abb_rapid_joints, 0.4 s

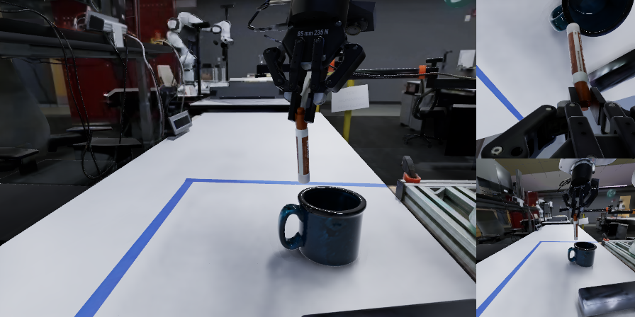R joints 17 -42 -27 -172 -1 140 -70, 329 24 233, 14 29 -95, -90 43 -1, 19. Camera 367 433 293, 12 -95 -29, -99 -11 -2
MoveAbsJ [16.8,-41.9,-27.5,-171.5,-0.6,140.4,-70.0], vmax, fine, tool0;
g_MoveTo 18.6;

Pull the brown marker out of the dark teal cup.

MoveAbsJ [40.3,-29.1,-43.4,-160.2,13.0,141.4,-89.7], vmax, fine, tool0;
g_MoveTo 0.4;
